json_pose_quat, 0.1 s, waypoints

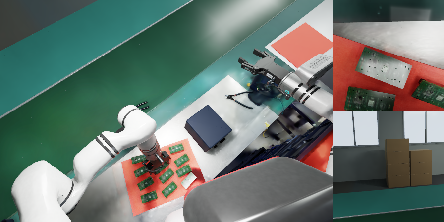R 421 -332 239, 94 23 -25, 24 -97 -2, 64. L 208 64 26, -26 -8 -96, 32 -95 -1, 57. Camera 134 66 734, 36 -13 -92, -33 -94 0
{"right": {"position": [0.421, -0.332, 0.239], "rotation": [0.081, -0.784, -0.088, -0.609], "gripper": 0.064}, "left": {"position": [0.208, 0.064, 0.026], "rotation": [0.019, 0.977, 0.163, -0.137], "gripper": 0.057}}

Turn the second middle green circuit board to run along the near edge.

{"left": {"position": [0.209, 0.064, 0.022], "rotation": [0.026, 0.974, 0.179, -0.137], "gripper": 0.064}}
